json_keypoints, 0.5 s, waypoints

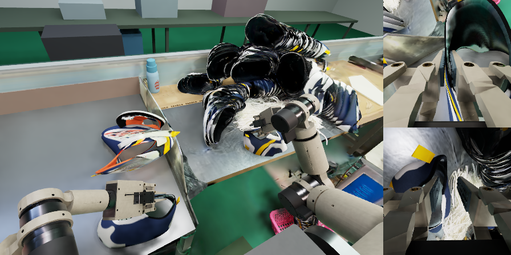R 546 -565 106, 53 -18 -83, 82 -16 55, 26. L 415 -97 93, 15 -67 -73, -85 29 -44, 7. Base. Head -26 45. Camera 164 -25 631, 63 -37 -69, -43 -90 9
{"right": {"points": [482.9, -543.4, 206.3, 527.2, -561.0, 93.8, 564.6, -568.2, 118.9]}, "left": {"points": [396.8, -17.0, 180.6, 403.2, -93.0, 87.1, 426.0, -100.9, 98.9]}, "base": [0.0, 0.0, 0.000], "head": [-0.450, 0.779]}

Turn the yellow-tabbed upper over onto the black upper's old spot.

{"right": {"points": [482.8, -543.4, 206.2, 527.1, -561.1, 93.8, 564.6, -568.2, 118.9]}, "left": {"points": [399.4, -12.1, 172.3, 406.4, -91.7, 82.3, 423.2, -97.8, 91.2]}, "base": [-0.1, 0.2, 0.000], "head": [-0.448, 0.778]}
